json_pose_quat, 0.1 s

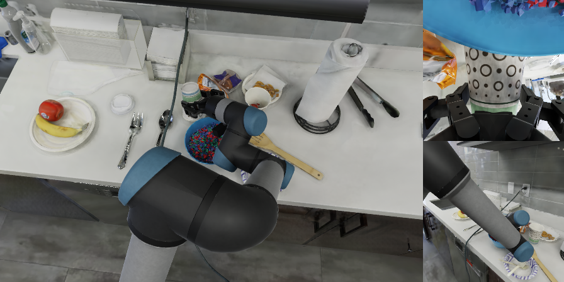R 752 -16 92, 61 65 -46, -67 73 14, 68. Camera 142 -74 950, 46 0 -89, 0 -100 0
{"arm": {"position": [0.752, -0.016, 0.092], "rotation": [0.459, -0.280, 0.807, 0.243], "gripper": 0.068}}

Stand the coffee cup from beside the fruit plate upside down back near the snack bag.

{"arm": {"position": [0.750, -0.013, 0.084], "rotation": [0.458, -0.280, 0.808, 0.244]}}
